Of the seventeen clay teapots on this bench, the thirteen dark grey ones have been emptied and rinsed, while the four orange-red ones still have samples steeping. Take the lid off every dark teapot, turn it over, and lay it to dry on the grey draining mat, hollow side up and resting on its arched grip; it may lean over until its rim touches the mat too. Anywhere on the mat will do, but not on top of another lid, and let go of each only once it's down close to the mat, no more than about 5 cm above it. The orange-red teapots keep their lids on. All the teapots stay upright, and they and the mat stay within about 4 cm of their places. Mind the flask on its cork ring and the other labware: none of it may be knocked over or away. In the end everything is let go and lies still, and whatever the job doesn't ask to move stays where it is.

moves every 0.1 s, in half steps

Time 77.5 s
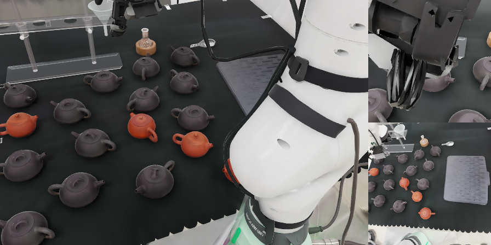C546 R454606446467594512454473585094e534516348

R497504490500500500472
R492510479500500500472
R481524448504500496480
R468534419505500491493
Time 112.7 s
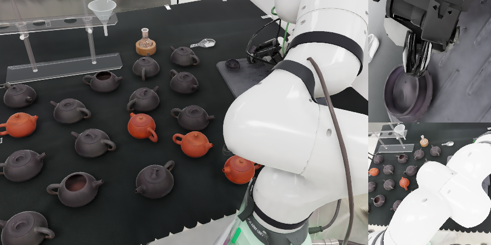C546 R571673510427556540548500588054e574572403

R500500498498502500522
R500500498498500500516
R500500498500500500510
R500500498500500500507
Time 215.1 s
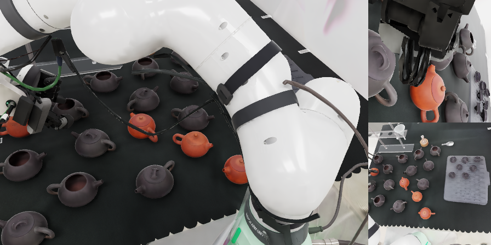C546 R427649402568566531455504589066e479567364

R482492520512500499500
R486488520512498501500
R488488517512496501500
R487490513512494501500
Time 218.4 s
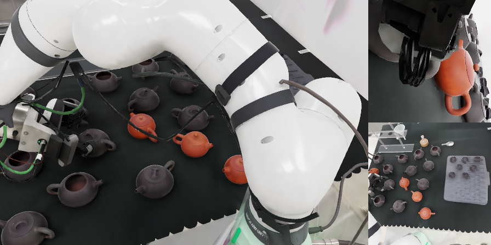C546 R439672402572558538454499589067e479570367

R509500493
R506494499
R502488502
R500486502
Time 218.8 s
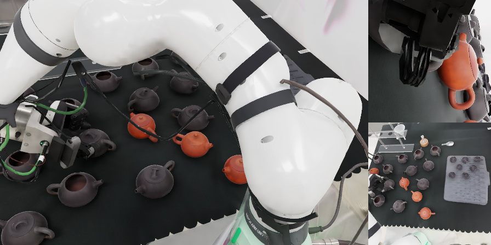C546 R440672402572559537455499589067e480570367

R498490500
R498494498
hold
hold
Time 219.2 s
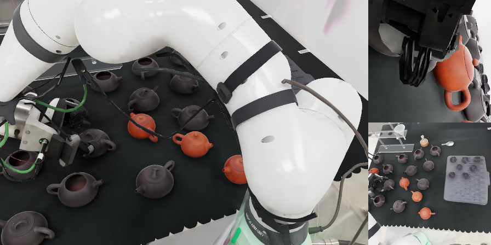C546 R440671402572559537455499589067e480568367

R500504498
R498504500
R498504500
R498504500
R498504500
R498504500
R498504500
R498504500
R498504500
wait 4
R496498502
R496498502
R496500502500500498496
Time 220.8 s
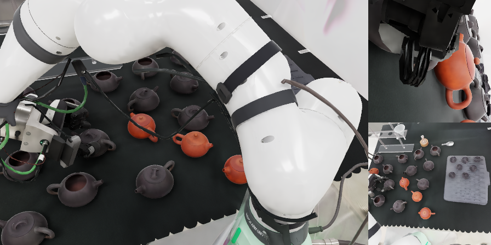C546 R440671401572559537455499589067e480569367

hold
hold
hold
hold
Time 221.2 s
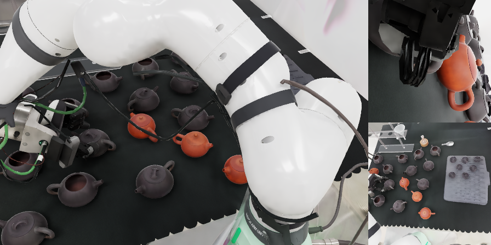C546 R439672402572559537455499589067e480569367

R504496500
R502496500
hold
hold
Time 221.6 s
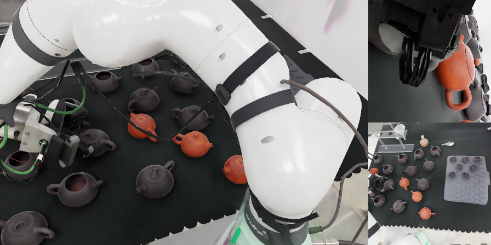C546 R439671402572558537455500589067e480570367

hold
hold
R500500500500500500469
R500500500500500500469
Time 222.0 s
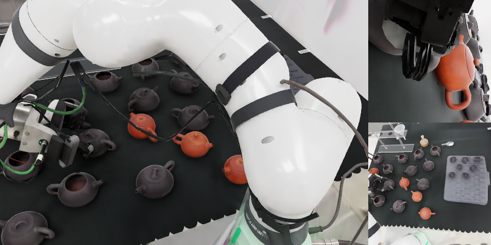C546 R439671401572558537455500589056e479570367

R500500500500500500477
R500500500500500500483
R500500500500500500483
R500500500500500500483
R500492500
R500484500
R500464502
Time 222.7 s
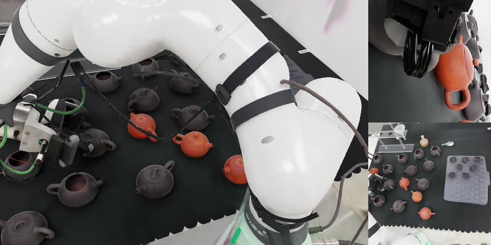C546 R440671402573558537455500589054e480569367

R502446500
R508424503501500506490
R517406504499500510490
R537406508496504524490
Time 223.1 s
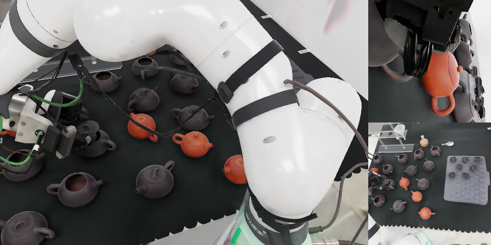C546 R439663403572559537454499589054e482564366

R561410510493506535490
R590426517489510549490
R615436523488512558490
R637446524488514563490
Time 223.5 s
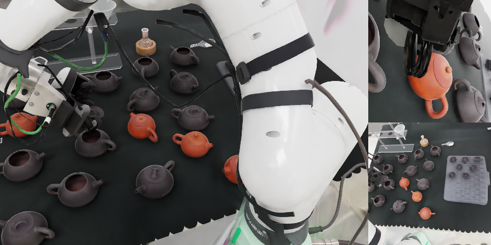C546 R445654408558576530459495591054e497544368

R653452525489514567490
R665460524491514569490
R673464523493512569490
R677470522495514567490
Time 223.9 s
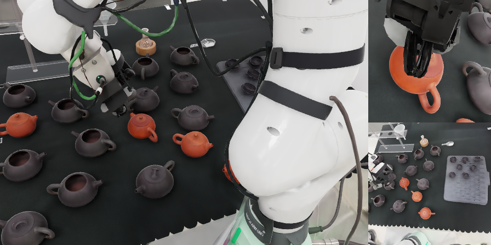C546 R463649415529594518468492594054e522523358

R675474523496514565490
R670480527496514561490
R664486530498514559490
R656492533498516557490
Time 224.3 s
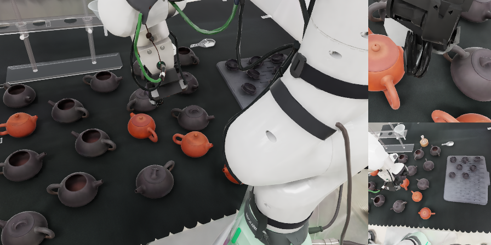C546 R486647422500599511477490597054e536515342

R652496533498516557490
R650500535496516557490
R650502537495516555490
R653506543495516555490
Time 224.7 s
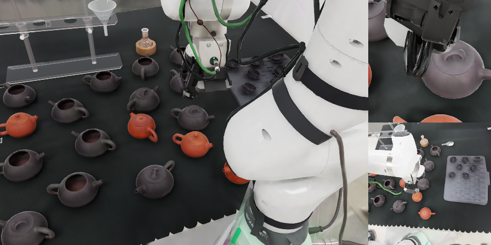C546 R508646428472596506486490598054e543514340

R653510545495516555490
R658520550493516555490
R660530556489516555490
R667542564486516558490
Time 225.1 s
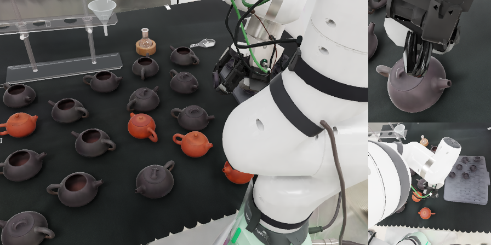C546 R532647435446584506494489599054e550516349

R672550573484516560490
R671564577484516558490
R669576578486514556490
R644588570486512546490
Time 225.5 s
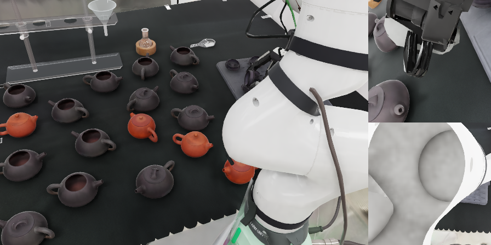C546 R558653444426567505503496600054e560526371

R621592562490510537490
R583590548492506525490
R554580537496504517490
R527562525499504510490
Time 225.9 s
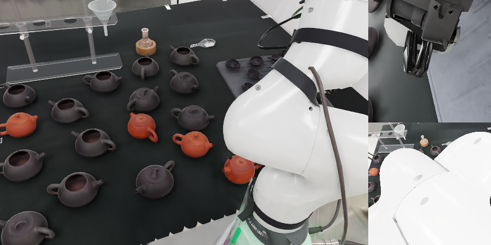C546 R573667449419558503504500600054e571543388

R510544517501504506490
R501526512501506506490
R501514508502508504490
R503504506502508504490
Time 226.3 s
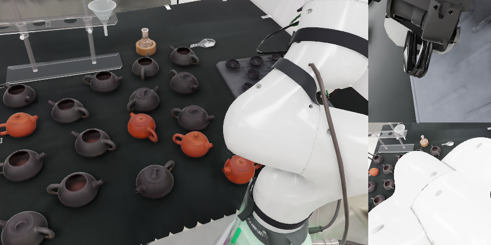C546 R573673451418557502503501600054e573548391

R502500504502508504490
R504500504502508504490
R504500504502508504490
R502500502502508504490
R502500502502506504490
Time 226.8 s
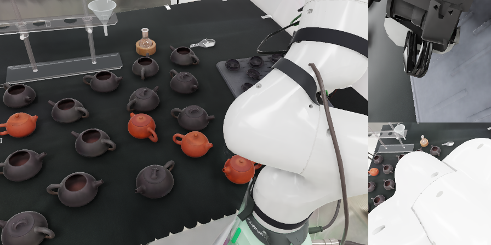C546 R573673451418557504505501600054e573548391

hold
hold
hold
R498502498
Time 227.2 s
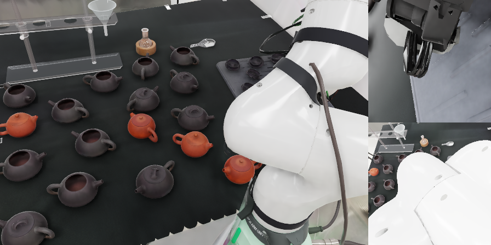C546 R574673451417555505506500600054e575548391

R498502498
hold
hold
hold
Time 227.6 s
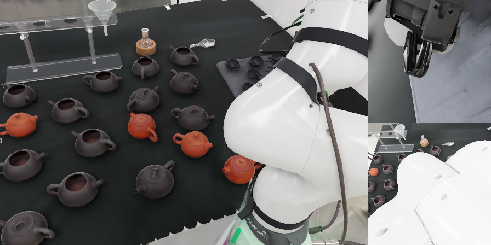C546 R573673451417556505506500600054e574548391

hold
hold
R500498498500500498521
R498498498500500498521
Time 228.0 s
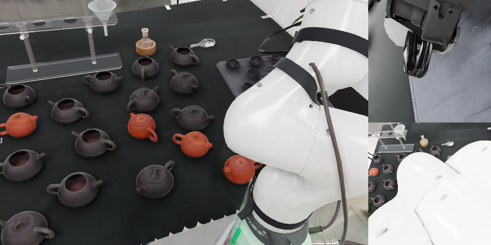C546 R573673451417556505506500600057e574548391

R498498498500500500516
R498496498500500500510
R498496498500500500507
R498496500500500500505
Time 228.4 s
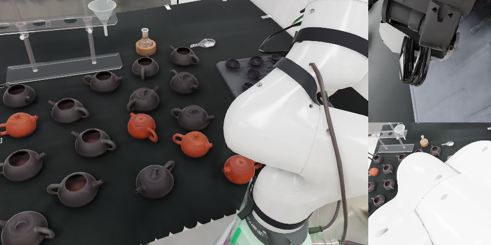C546 R573673451417556505506500600066e574548391

R498496500500500500505
R498496500
hold
hold
hold
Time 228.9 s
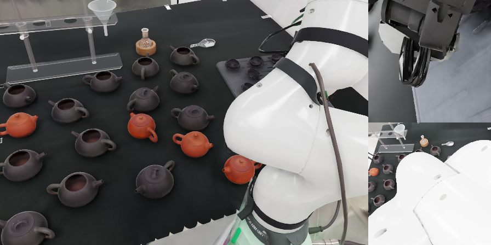C546 R573673451417556505506500600067e574548391

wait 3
R500488498
R498476496
R480448486498500498500
R461422474
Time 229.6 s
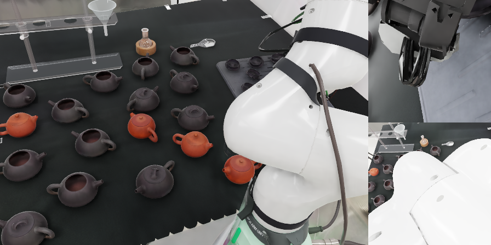C546 R572670451417556506506499600067e573545388

R425404451493504489500
R397394432488506479500
R369402413482510466500
R355412398481510456500
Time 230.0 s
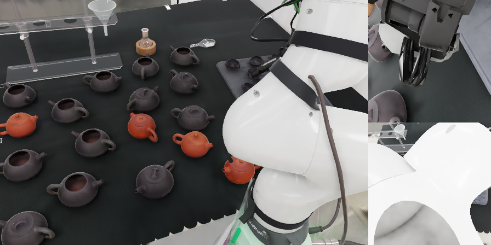C546 R557656445422562506510504599067e563531376

R354430388479510450500
R360442387478510446500
R373456394478510446500
R382464403480510446500
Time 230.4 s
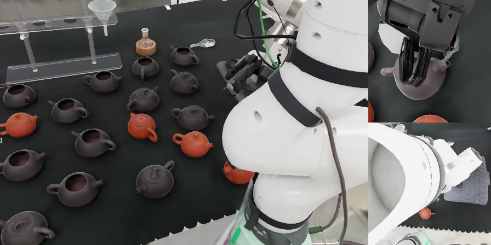C546 R533648429438578500518514597067e551517353

R388472411482510445500
R393476416482510445500
R396480422482510443500
R396482426482510443500
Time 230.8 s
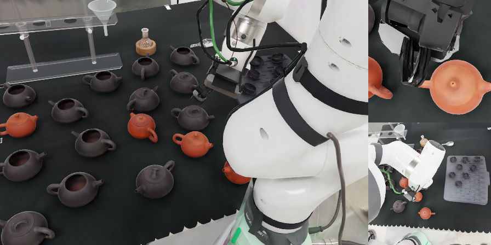C546 R513644415458590493527520594067e546513336

R394482428482510443500
R390482427480510444500
R386482427478512444500
R378482430478514444500
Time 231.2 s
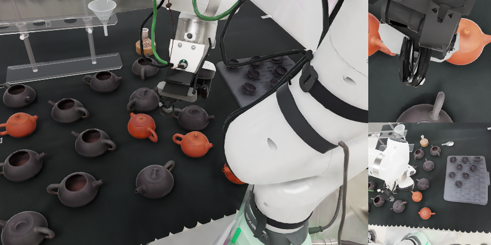C546 R496643402483598486538520590067e542513331

R369482435476514446500
R359488436475514448500
R351496437473514448500
R345504435469516447500
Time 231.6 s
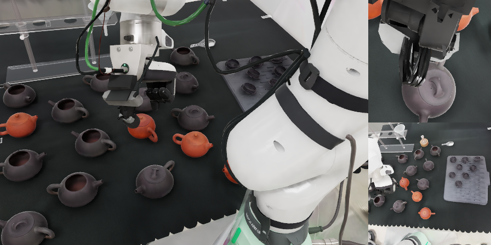C546 R477640389508597478549516586067e536514335

R341510434467516447500
R334514432467516447500
R330518431466518445500
R326518427466518445500
